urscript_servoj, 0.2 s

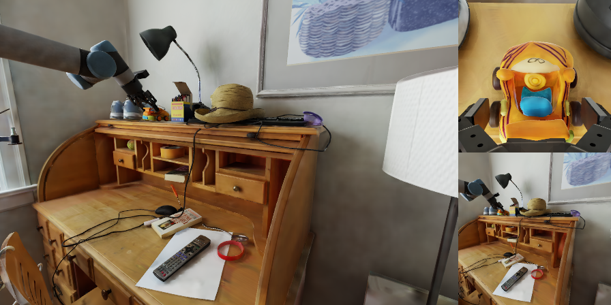R joints -190 -83 88 -136 -84 -8, 696 42 473, 65 -1 -76, 0 -100 1, 83. Camera 124 -753 444, 83 52 -18, 53 -85 1
servoj([-3.3131, -1.4461, 1.5424, -2.3729, -1.4669, -0.1368])
rq_move(7)

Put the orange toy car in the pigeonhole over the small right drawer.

servoj([-3.3273, -1.4822, 1.6949, -2.6748, -1.4309, -0.1203])
